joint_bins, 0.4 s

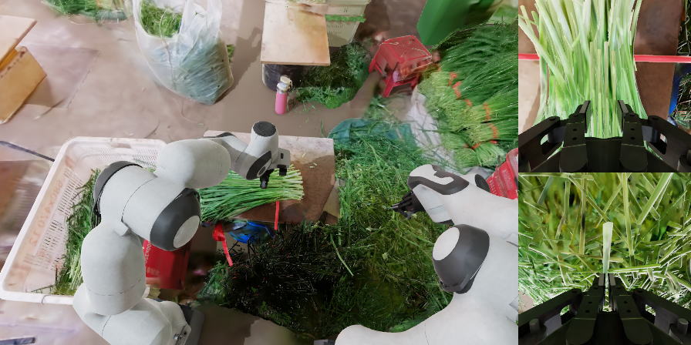R joints -32 27 13 -120 28 143 18, 563 -442 83, 13 36 -92, -96 27 -2, 4. L joints -19 25 -4 -116 2 141 13, 555 75 114, 0 -1 -100, -99 -13 0, 32. Camera 12 -28 1130, 49 11 -86, 21 -98 -1

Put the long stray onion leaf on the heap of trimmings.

128 129 129 129 129 129 126 1 128 128 128 128 128 128 128 94
